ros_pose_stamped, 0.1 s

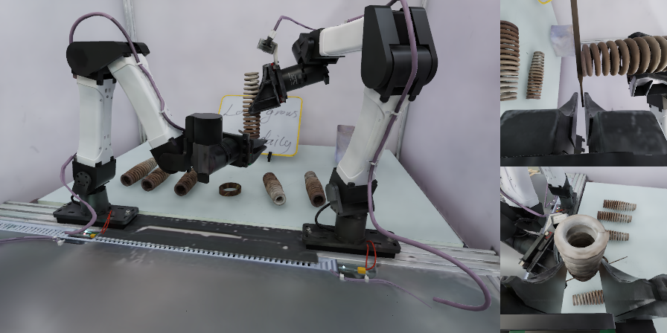R 172 -60 270, -20 94 -29, 98 19 -5, 48. L 126 -90 186, 95 -31 -1, 0 -5 100, 5. Camera -598 -197 403, 92 17 -36, 18 -98 0
right_pose: {position: {x: 0.1719, y: -0.0598, z: 0.2704}, orientation: {x: -0.520, y: -0.612, z: -0.364, w: 0.472}}
right_gripper: {position: 0.0476}
left_pose: {position: {x: 0.1257, y: -0.0900, z: 0.1858}, orientation: {x: 0.584, y: 0.405, z: 0.427, w: 0.559}}
left_gripper: {position: 0.0046}

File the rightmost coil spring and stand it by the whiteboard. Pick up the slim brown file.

right_pose: {position: {x: 0.1785, y: -0.0585, z: 0.2696}, orientation: {x: -0.516, y: -0.618, z: -0.376, w: 0.460}}
right_gripper: {position: 0.0034}
left_pose: {position: {x: 0.0953, y: -0.0984, z: 0.1909}, orientation: {x: 0.585, y: 0.400, z: 0.390, w: 0.589}}
left_gripper: {position: 0.0000}
